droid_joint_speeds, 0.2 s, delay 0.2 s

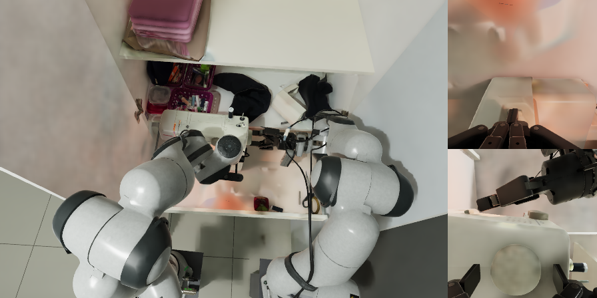R joints -11 29 0 -122 81 85 119, 520 -45 205, 0 100 1, 1 -1 100, 90. L joints -52 -8 29 -152 29 159 132, 439 38 144, 28 0 -96, 1 100 1, 0. Camera 7 35 1168, 42 2 -91, 9 -100 2

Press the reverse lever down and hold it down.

[-0.01, 0.00, 0.01, 0.01, -0.01, 0.03, -0.78, 0.45, 0.00, 0.00, 0.00, 0.00, -0.03, 0.00, 0.02, 1.00]
